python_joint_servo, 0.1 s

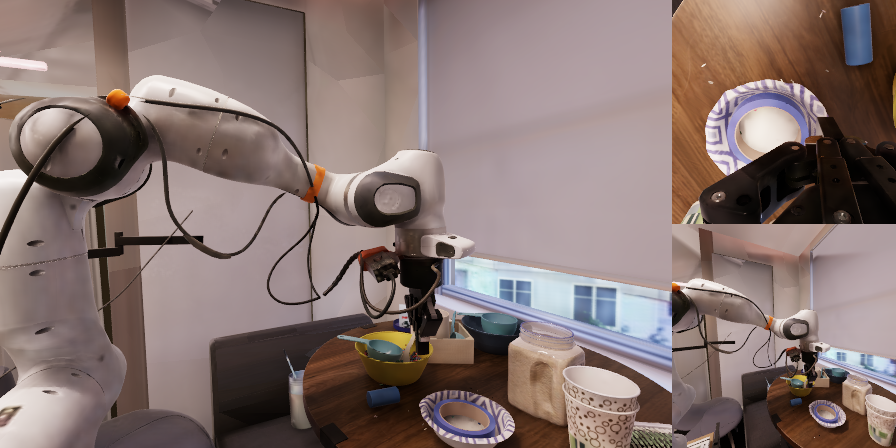R joints -12 -4 5 -115 0 112 15, 537 -68 134, 3 1 -100, 36 93 2, 0. Camera 132 -539 392, 45 89 -6, 89 -45 -1
arm.servo_j([-0.213, -0.076, 0.086, -2.005, 0.000, 1.961, 0.258])
arm.gripper.move(0.000)

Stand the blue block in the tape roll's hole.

arm.servo_j([-0.213, -0.105, 0.085, -2.036, -0.002, 1.966, 0.260])
